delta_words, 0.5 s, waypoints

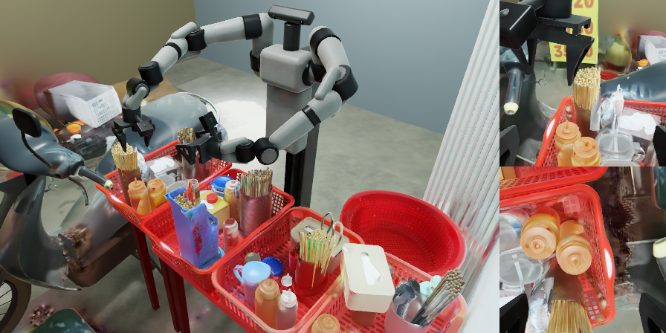R -371 631 1040, -3 99 -12, -78 -10 -62, 72. L -186 583 988, -84 8 54, 54 0 84, 89. Camera 983, 0 56 83, 100 0 0

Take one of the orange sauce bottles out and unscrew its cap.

R left 41 down 154 away 41 tipaway 7 ccw 13 tipright 1 open 1 L tipaway 0 open 1
